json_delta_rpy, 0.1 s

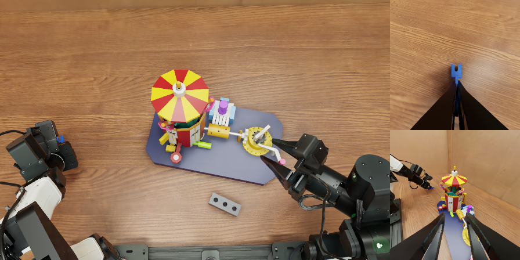R 201 -116 263, 61 74 -28, 78 -63 5, 37. L 282 395 33, 59 20 -78, 30 -95 -1, 3. Camera 30 36 886, 33 -1 -94, -2 -100 0

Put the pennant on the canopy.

{"right": {"position": {"x": 6.7, "y": 4.3, "z": 0.5}, "rotation": {"roll": -0.6, "pitch": -0.6, "yaw": 0.5}, "grip": 0.42}, "left": {"position": {"x": 1.4, "y": -1.3, "z": 11.4}, "rotation": {"roll": 0.2, "pitch": -0.5, "yaw": -0.6}, "grip": 0.00}}
